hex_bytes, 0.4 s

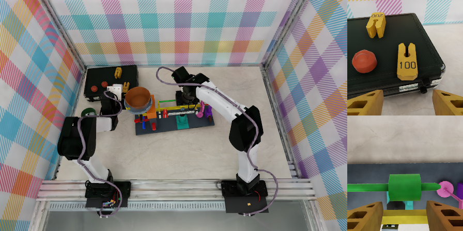R 47 810 545, -9 94 34, 99 4 14, 43. L -282 860 622, 8 40 91, 100 0 -8, 48. Camera 960, -1 87 50, 100 1 0

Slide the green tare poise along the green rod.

7F380180D8008008008897FA8028007FB7F28007C0
